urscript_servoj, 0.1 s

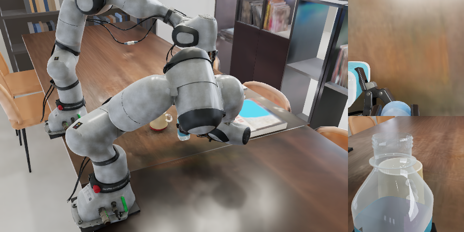R joints -63 51 58 -134 31 129 -136, 409 -91 93, -24 93 -29, 97 24 -3, 58. L joints -24 21 -17 -100 5 120 -124, 501 -106 213, -1 -1 -100, 99 -16 -1, 30. Camera -182 -1075 838, 41 75 -52, 88 -48 0
servoj([-1.1063, 0.8900, 1.0163, -2.3459, 0.5463, 2.2430, -2.3660]) # right
rq_move(89) # right
servoj([-0.4131, 0.3653, -0.3049, -1.7413, 0.0913, 2.0901, -2.1572]) # left
rq_move(170) # left

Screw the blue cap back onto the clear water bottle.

servoj([-1.0796, 0.9574, 0.9791, -2.3317, 0.5238, 2.2559, -2.4186]) # right
rq_move(198) # right
servoj([-0.4258, 0.2167, -0.3320, -1.9455, 0.0707, 2.1478, -2.1618]) # left
rq_move(254) # left
